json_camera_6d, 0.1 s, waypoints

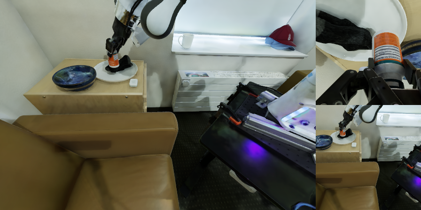R -216 -254 552, -56 42 71, -34 66 -67, 49. Camera 353, 5 -69 -72
{"arm": {"position": [-0.216, -0.254, 0.552], "rotation": [0.752, 0.618, 0.227, -0.343, 0.662, -0.667], "gripper": 0.049}}

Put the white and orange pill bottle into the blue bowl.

{"arm": {"position": [-0.232, -0.257, 0.523], "rotation": [0.763, 0.592, 0.260, -0.298, 0.679, -0.671], "gripper": 0.009}}
